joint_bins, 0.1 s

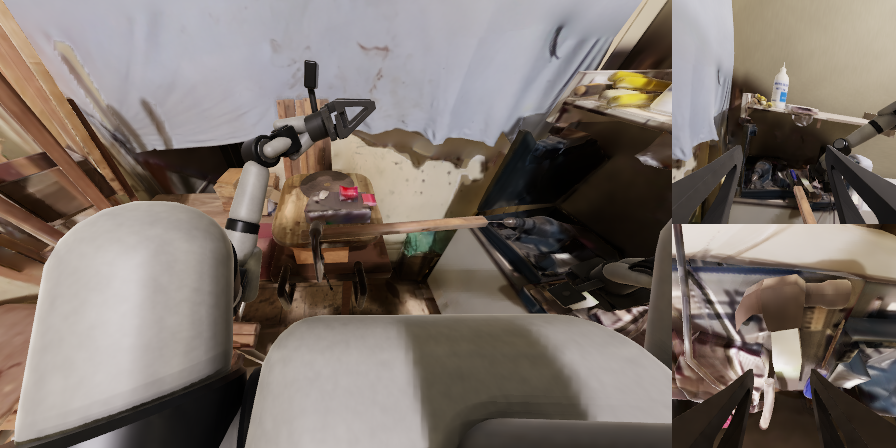R joints -52 106 -81 -105 -30 0 -39, 264 -566 125, 6 -37 -93, 99 17 0, 47. L joints -19 17 0 -120 58 40 -56, 515 -9 482, 0 -94 35, -99 6 16, 69. Torso joints 669. Base. Camera 62 60 585, 71 0 -71, -1 -100 0

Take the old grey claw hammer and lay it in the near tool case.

121 136 128 119 128 126 121 135 128 128 128 128 128 128 128 200 128 128 128 128
